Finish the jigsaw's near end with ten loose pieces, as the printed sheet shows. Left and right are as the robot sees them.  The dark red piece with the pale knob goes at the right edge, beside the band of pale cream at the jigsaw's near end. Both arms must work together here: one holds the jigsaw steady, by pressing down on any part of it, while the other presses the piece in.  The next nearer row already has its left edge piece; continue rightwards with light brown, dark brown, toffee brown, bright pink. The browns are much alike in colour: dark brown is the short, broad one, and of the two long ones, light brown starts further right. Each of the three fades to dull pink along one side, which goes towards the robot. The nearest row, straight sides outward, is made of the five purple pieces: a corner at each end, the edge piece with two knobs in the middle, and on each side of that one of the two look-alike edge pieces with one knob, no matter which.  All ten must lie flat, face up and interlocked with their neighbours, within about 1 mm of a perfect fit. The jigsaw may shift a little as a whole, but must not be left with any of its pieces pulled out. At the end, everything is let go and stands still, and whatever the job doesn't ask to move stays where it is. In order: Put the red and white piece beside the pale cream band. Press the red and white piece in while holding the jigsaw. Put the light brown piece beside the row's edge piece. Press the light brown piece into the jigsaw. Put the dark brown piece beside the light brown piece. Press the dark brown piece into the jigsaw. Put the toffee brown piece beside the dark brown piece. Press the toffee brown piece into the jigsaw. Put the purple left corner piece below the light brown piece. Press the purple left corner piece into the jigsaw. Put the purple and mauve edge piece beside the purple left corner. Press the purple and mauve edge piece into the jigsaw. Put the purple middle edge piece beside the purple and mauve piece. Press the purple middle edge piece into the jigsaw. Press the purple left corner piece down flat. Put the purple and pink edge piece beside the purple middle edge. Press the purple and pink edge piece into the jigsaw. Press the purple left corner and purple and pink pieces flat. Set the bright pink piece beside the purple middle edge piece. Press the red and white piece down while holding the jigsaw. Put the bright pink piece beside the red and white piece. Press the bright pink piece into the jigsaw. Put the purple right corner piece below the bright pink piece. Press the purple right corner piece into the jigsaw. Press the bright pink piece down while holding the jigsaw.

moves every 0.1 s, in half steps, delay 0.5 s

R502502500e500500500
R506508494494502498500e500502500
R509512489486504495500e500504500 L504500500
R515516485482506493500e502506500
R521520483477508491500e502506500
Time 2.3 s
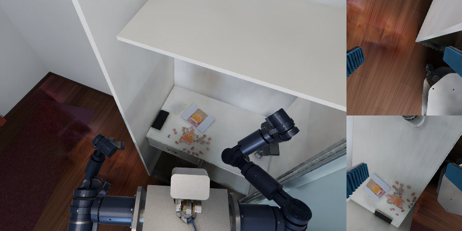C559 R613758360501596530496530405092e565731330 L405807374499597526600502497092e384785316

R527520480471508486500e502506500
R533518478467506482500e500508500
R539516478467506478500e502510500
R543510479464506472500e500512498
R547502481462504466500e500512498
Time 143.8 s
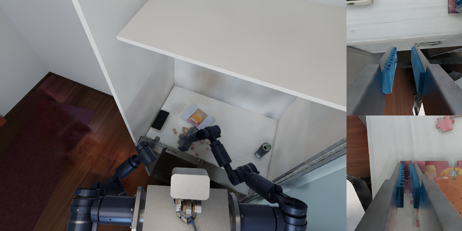C559 R508829393460588524552500586011e578770317 L475817385524588542587500451017e415791316

R495494490494500504500
R493490478488502507500
R495498486492502503500
R500506496
R500504500
hold
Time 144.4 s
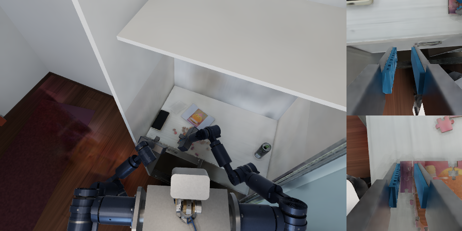C559 R508829392459588523552501586017e578770317 L475817385524588542587500451017e415791316

hold
hold
hold
R502502498
R502506498
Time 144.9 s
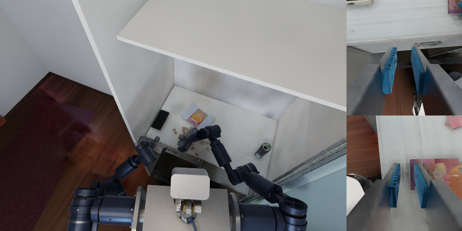C559 R507829390458589519552506585017e578769317 L475817385524588542587500451017e415791316

R502508498
R500504498
R500504500
hold
R500502498
R500504498
R502504498
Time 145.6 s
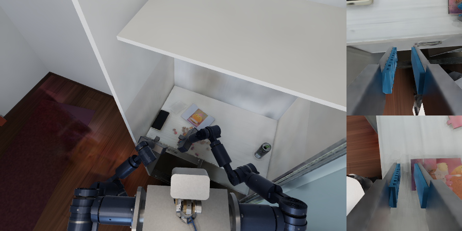C559 R507829389457588519552506585017e578770317 L475817385524588542587500451017e415791316

R502502500
hold
hold
hold
R500502500
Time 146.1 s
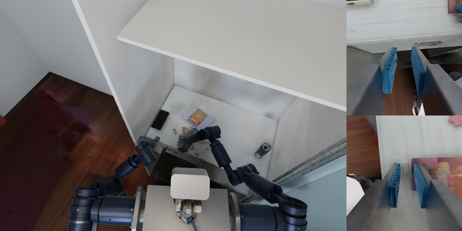C559 R507830389457588520552506585017e578770316 L475817385524588542587500451017e415791316

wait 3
R498494504
R497486508502500502500
R510478501508500497500
R523474490510500493500
R545482479506498496500
R562494472
R557502476
R543504481
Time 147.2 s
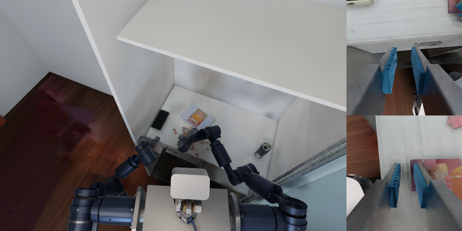C559 R507828390457588521552505585016e579771316 L475817385524588542587500451017e415791316

R529508488
R519512491498500500500
R510508495
hold
hold
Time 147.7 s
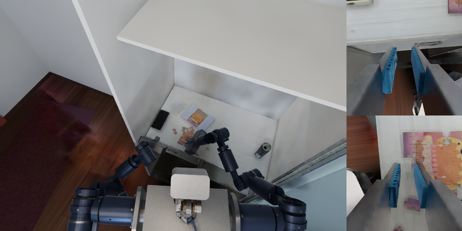C559 R520825385459588524552500585016e587779311 L475817385524588542587500451017e415791316

hold
R500474500
R500450500
R500468500
R500492500
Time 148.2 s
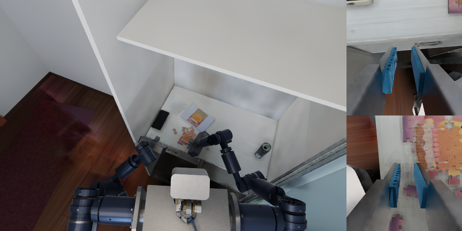C559 R523827383459588523552501586016e590781310 L475817385524588542587500451017e415791316

hold
hold
Re498500500
R498502500498504500500e498498502
R494502496494508500500e496494504
R492504495492512499500e492492506
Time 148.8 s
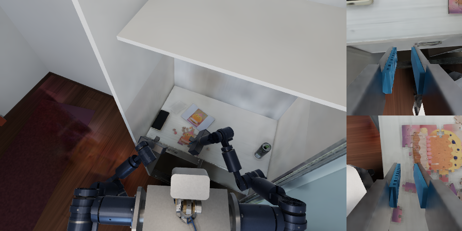C559 R524821383460589523551501586016e589780312 L475817385524588542587500451017e415791316

R488504495492514499500e490490507
R488504495490516499500e491488509
R488506493488522499500e489486511
R486506493488524497500e489486511
R485506491488524495500e487482513
R487506491488528495500e485482511
R490506493488532495500e485480511
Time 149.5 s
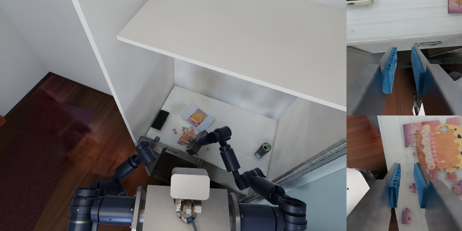C559 R522822382462590521560506580016e588778313 L475817385524588542587500451017e415791316

R492506493488532495500e485478513
R494506492490534493500e485478513
R496506494491538491500e483476513
R500506496493538490500e483476511
R504504498495538490500e483476511
